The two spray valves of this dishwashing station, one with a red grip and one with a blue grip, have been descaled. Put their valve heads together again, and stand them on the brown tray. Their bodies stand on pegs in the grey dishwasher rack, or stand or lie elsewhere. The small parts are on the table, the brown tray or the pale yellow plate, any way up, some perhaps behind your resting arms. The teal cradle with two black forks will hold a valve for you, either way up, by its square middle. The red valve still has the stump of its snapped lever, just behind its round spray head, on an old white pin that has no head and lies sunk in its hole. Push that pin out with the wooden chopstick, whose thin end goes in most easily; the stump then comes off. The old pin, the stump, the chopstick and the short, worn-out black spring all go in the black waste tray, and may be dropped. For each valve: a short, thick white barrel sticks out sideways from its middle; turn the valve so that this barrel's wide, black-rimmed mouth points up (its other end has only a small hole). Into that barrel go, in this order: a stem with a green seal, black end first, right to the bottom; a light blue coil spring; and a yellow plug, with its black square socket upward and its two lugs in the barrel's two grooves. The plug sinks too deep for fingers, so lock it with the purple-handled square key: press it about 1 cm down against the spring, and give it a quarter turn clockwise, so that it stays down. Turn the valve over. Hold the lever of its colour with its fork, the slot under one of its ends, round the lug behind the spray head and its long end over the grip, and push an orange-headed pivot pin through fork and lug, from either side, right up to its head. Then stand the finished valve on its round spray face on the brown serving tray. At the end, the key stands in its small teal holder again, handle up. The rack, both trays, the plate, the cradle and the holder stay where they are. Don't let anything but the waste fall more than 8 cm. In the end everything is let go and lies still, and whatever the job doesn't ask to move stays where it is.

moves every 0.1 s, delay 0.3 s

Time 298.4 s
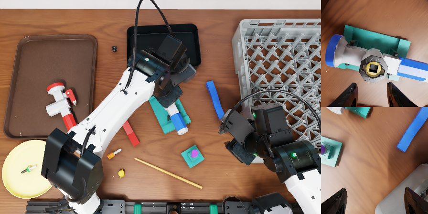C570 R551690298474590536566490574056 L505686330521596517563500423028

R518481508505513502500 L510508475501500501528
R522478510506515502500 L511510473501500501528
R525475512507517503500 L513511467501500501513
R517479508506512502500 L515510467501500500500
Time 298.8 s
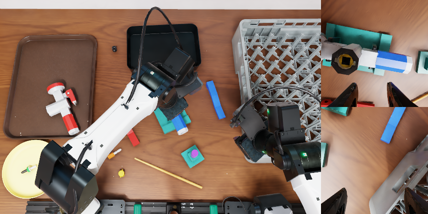C570 R558688301479589541576489564056 L509685320522596515559499419035

R508485504504506502500 L514511467501500500500
R502488502504503501500 L513512467
R501488502503502501500 L514513467501499501500
R500489501503502501500 L513513469502499501500
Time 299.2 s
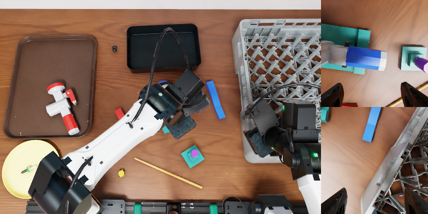C570 R565685303484587546584488552056 L514689308524596513555498417056

R500489502503502501500 L512512473
R500491501503502501500 L508508482502498501500
R500494501 L506509488502497501500
R500498500 L506510492502497500500
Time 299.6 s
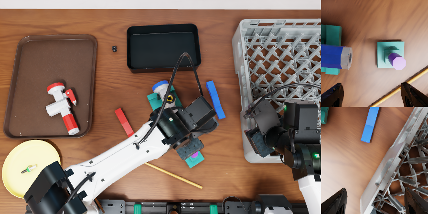C570 R565683304484586548585488551056 L520693295525596512551497414056

L506511492
L505510494
L503507497502498501500
L502508501502498501500
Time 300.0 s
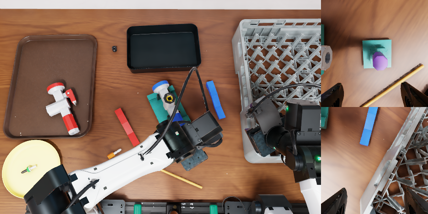C570 R565682304484585550586488549056 L522696289525596511551497414056

L502510503502498501500
L502512503502498501500
L502513503502498502500
L502514503501498503500
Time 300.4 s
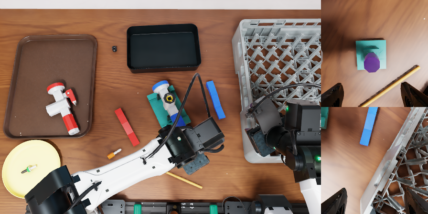C570 R565682304484585550586488549056 L523697287526596511551496414056

L501513503501498503500
L500512503501498503500
L499510503501498503500
L500510503501498503500
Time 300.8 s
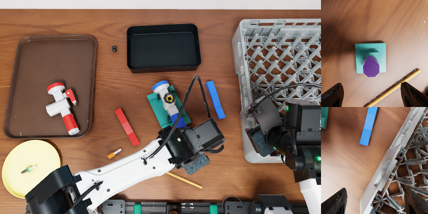C570 R565682304484585550586487549056 L524699288527596512551496414056

L500510503501498503500
L500510503501498503500
L499508502501499503500
L499504501
